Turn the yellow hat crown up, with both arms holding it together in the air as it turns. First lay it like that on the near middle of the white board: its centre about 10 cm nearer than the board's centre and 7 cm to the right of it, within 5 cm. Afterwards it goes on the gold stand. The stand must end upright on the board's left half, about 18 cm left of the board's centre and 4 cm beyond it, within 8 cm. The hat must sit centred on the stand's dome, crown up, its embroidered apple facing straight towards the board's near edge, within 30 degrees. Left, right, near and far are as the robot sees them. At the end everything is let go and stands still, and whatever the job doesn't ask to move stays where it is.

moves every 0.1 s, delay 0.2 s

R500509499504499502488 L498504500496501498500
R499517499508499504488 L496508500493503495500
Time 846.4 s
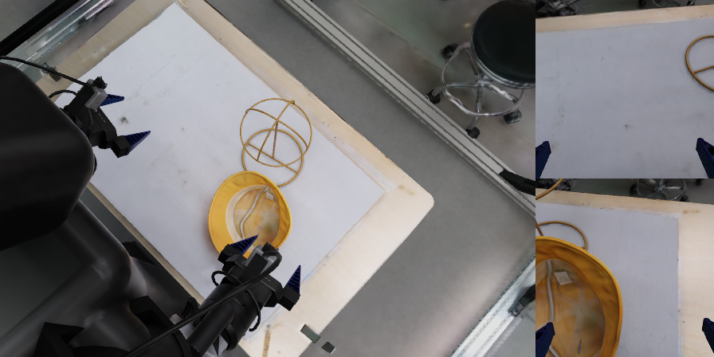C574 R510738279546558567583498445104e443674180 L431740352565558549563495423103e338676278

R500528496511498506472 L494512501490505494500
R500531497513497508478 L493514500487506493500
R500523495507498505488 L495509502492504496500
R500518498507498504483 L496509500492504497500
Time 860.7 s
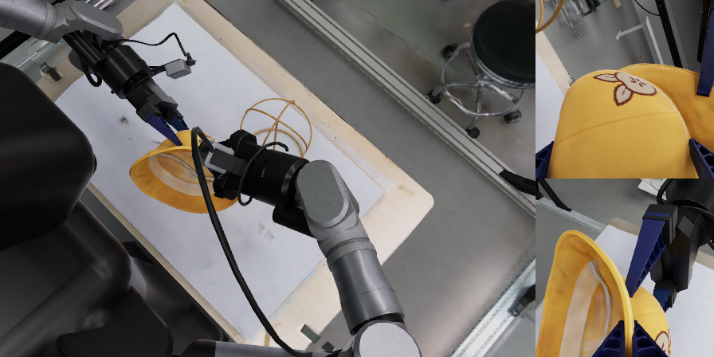C574 R468708322419543539531476592007e534647233 L464723330572514432483408464092e373663369

R486504511518500496494 L488501516517500496490
R487504511518500496494 L488500516518500496490
R488503511518500496494 L488499516518500496490
R488503510518501497494 L489499514517501496490
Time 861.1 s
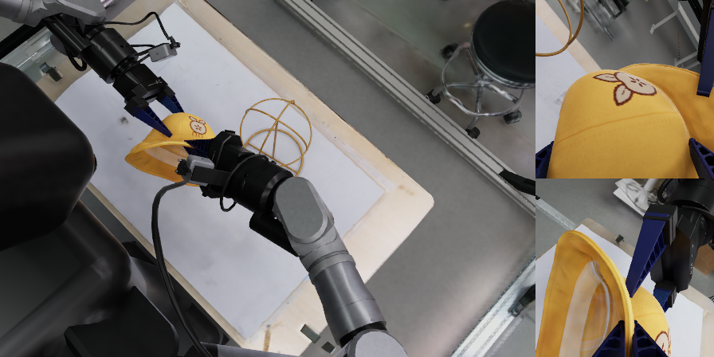C574 R462710326421537550528450582007e532655230 L459723338573526437477423441092e366655371

R489503510518501497494 L490499514517501497490
R490502510517501497494 L490498513518501497490
R491501511518502497494 L491497513518500497490
R492501511518502498494 L492496513518501497490
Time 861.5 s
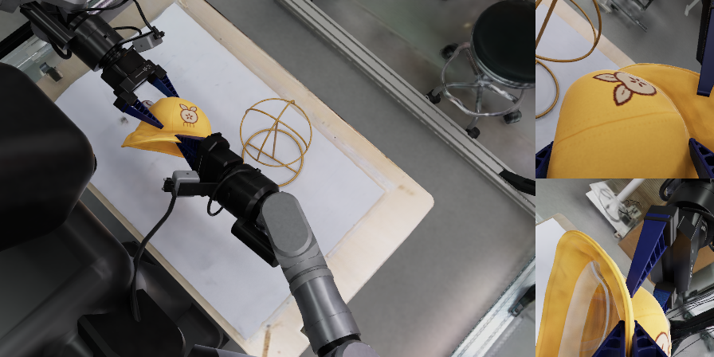C574 R457713330423527558524428565007e526668226 L454722345575538445473443423092e359647370

R493500510518502498494 L493496512518501497490
R494499510518502498494 L494494511518501496490
R494498510517502498494 L493494511518502497490
R495496511518503498494 L495492510518502497490
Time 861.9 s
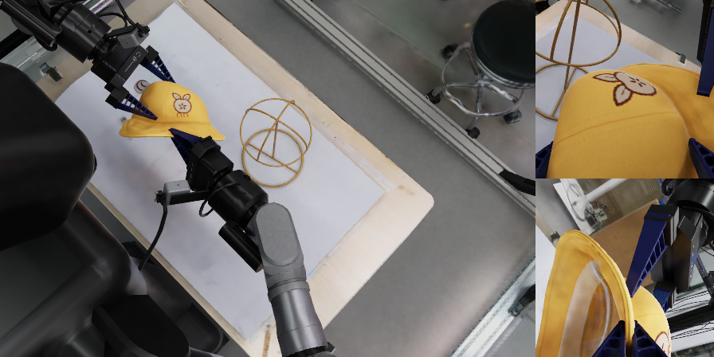C574 R454714334426514565521412542007e515682222 L452720350576547456469468411092e353638368

R496496510518503498494 L496491510518502497490
R497494510518503499494 L496490509517502497490
R497492510518503499494 L497488509518503497490
R498490510517504498494 L499487508518503497490
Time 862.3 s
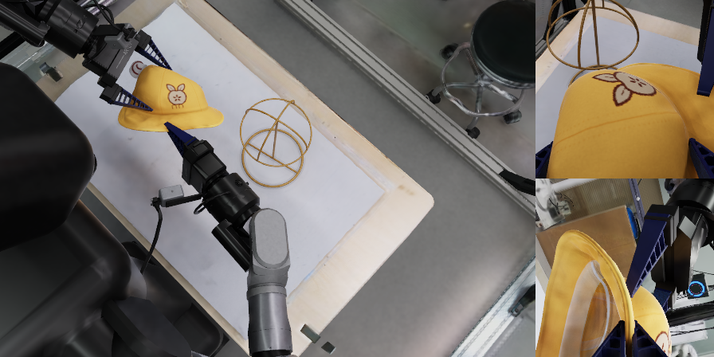C574 R451714337428499570517403516007e502693222 L450715355578554467465494407092e349630366

R500489510518504498494 L500485508518503497490
R501485510518504499494 L501483507517503497490
R501483510518504498494 L502481507517504497490
R502480509518505498494 L503478506517505496490
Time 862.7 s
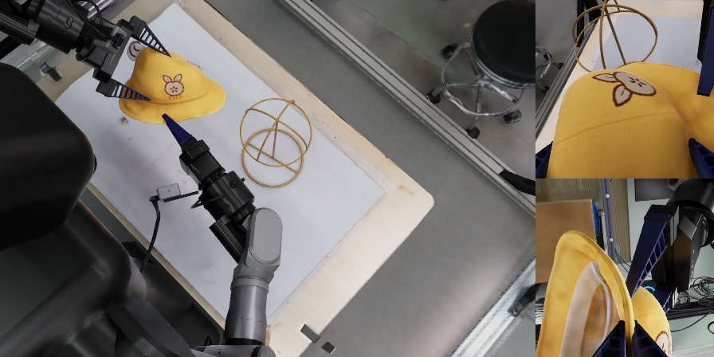C574 R451712341432484571512401490007e490699227 L450708358579557478460521411092e346622363

R503478509518505498494 L504476506517505496490
R505474509518506497494 L505473505516505496490
R507471508517507496494 L507470505516506496490
R507473506514506497494 L507474503513505497490
